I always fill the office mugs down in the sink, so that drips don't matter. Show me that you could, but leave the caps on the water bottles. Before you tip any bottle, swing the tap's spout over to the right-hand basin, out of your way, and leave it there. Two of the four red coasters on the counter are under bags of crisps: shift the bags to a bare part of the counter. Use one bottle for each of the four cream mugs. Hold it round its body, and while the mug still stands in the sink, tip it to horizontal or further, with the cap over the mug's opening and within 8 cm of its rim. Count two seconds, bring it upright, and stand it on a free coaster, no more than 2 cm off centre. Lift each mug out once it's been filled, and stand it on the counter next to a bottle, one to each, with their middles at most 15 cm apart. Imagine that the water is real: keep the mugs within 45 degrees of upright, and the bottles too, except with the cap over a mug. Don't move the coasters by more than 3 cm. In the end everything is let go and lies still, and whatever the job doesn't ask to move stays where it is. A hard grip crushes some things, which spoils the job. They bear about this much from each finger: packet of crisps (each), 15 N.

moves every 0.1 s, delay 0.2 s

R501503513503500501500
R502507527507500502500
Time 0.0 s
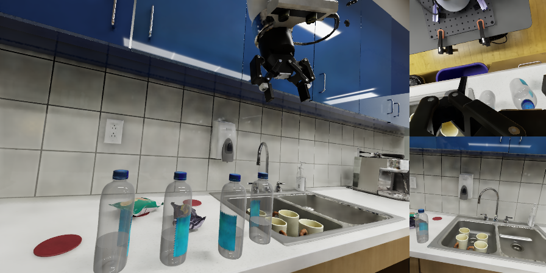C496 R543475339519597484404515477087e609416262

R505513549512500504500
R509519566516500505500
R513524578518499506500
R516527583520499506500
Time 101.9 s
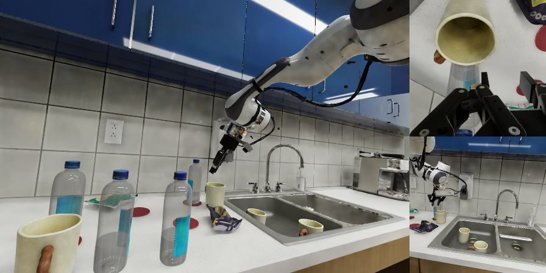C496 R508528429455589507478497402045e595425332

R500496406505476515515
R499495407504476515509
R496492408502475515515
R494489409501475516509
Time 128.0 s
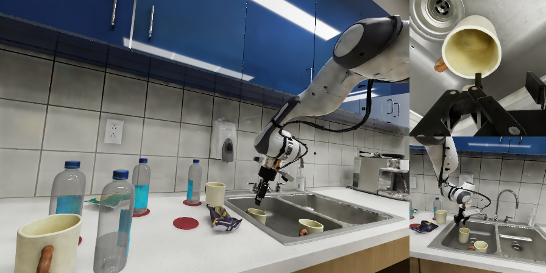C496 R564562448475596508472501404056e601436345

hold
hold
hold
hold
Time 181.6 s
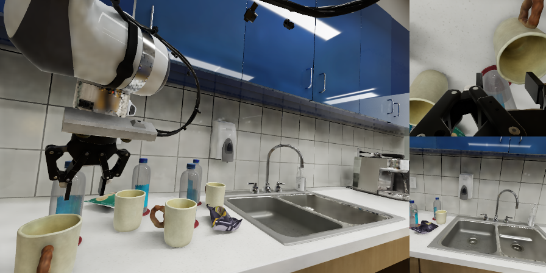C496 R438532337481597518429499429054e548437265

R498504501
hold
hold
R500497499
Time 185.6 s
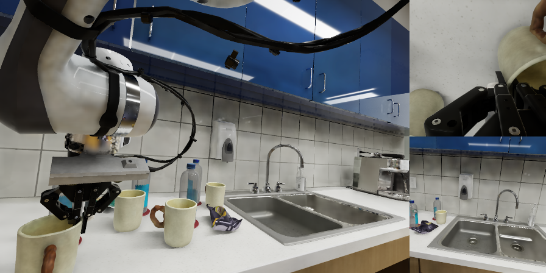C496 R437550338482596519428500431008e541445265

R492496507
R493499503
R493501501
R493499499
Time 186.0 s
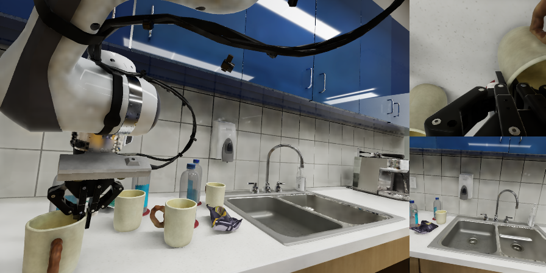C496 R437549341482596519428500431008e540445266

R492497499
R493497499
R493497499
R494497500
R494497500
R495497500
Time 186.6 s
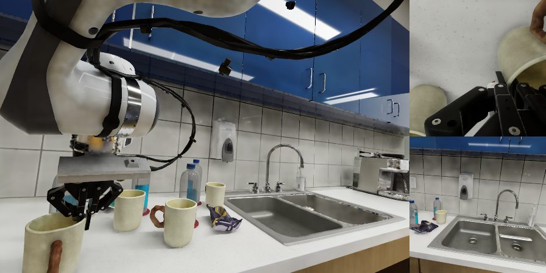C496 R436550341482596519428500431008e540446266

R496497500
R497497500
R499497500
hold
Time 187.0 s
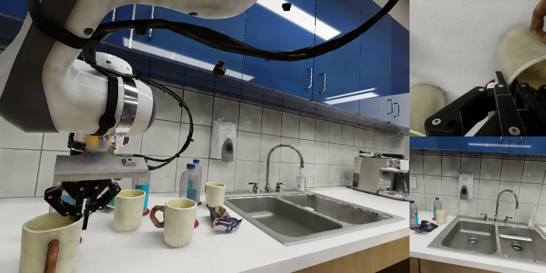C496 R435550341482597518428500430008e539446267

hold
hold
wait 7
R501500500500500500532
R501500499500500500532
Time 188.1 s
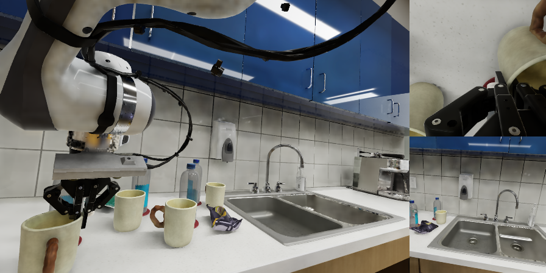C496 R435549341482597518428500430008e539446267

R501499499500500500531
R502500497500500500521
R502490496500500500512
R502479497
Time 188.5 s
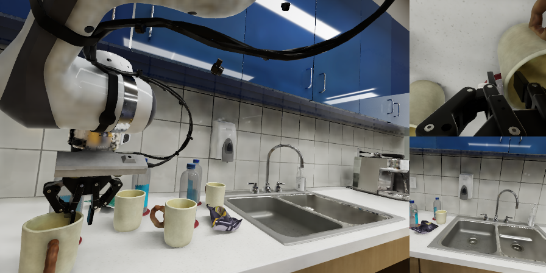C496 R434548342482597519428500431033e539446267

R503460497
R504445497
R504438497500500498506
R505438497500500498506
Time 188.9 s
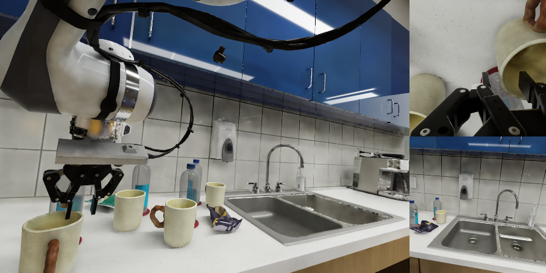C496 R434541342481596519428499430040e541444266

R505450497500501498540
R505463498501502498540
R504481499501502498538
R504493500502502497529
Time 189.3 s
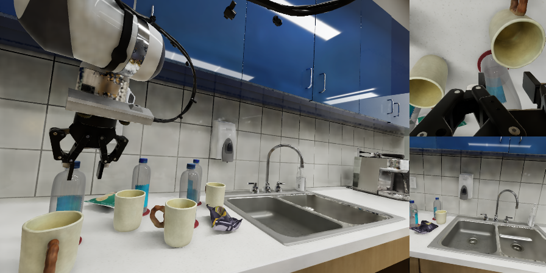C496 R434522341480596517429497429054e546438267

R503501500502502497519
R503503501503503497510
R503503501503503497500
R502503501503502497500
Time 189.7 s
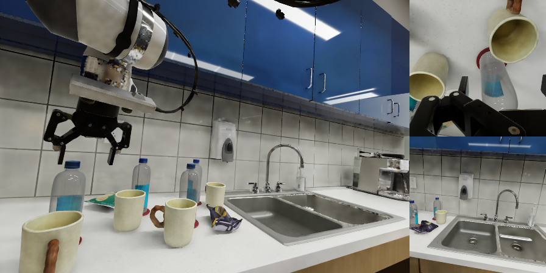C496 R434518341479597516430497429087e548436267

R501503501502502498500
R500503501
R499502501
R499502501
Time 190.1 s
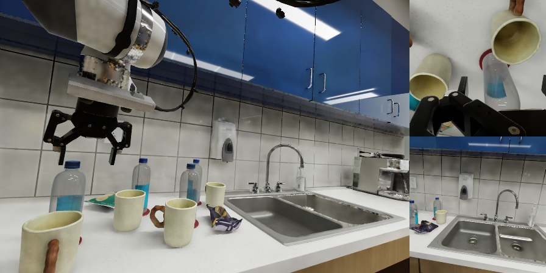C496 R435519341481597518428499430087e548436267

R498502501
R499502501
hold
hold
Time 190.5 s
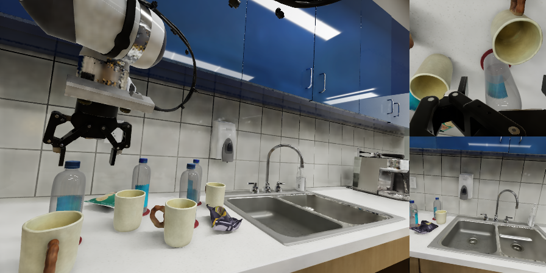C496 R435519341482597519428500431087e548437267

hold
hold
hold
hold
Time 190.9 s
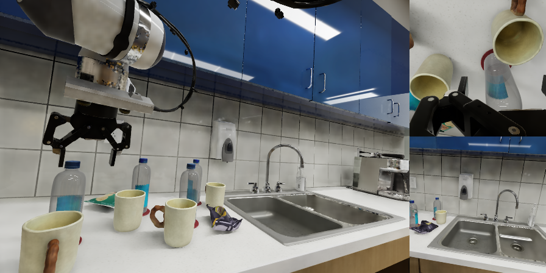C496 R435519341482597519428500431087e547437267

hold
hold
hold
hold
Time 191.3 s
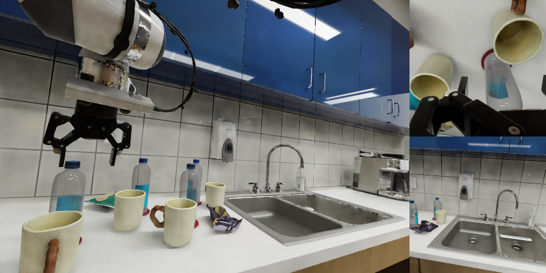C496 R435519341482597519428500431087e547437267

hold
hold
hold
hold
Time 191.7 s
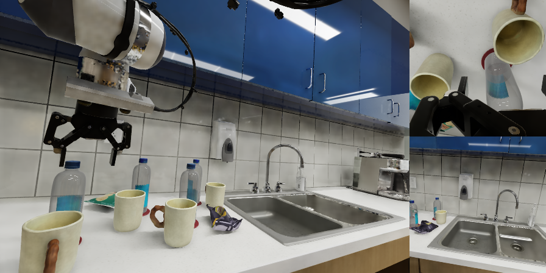C496 R435519341482597519428500431087e547437267

hold
hold
hold
hold
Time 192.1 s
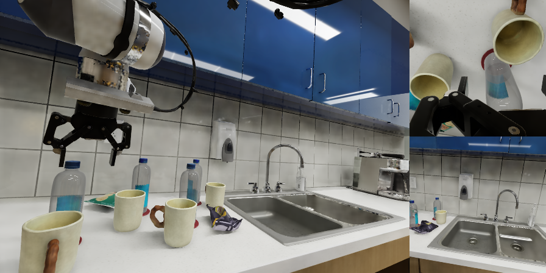C496 R435519341482597519428500431087e547437267

done
